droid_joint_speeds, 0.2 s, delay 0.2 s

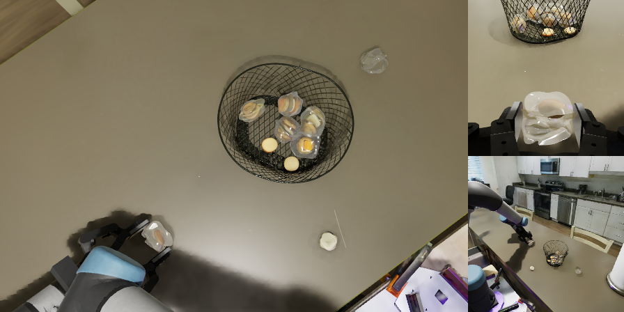R joints -153 -62 101 -93 -145 132, 474 169 47, 7 -88 -46, -100 -8 0, 43. Camera 412 60 1004, 10 -7 -99, -57 -82 0

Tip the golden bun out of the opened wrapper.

[0.06, 0.20, -0.20, 0.66, -0.18, 0.59, 0.61]
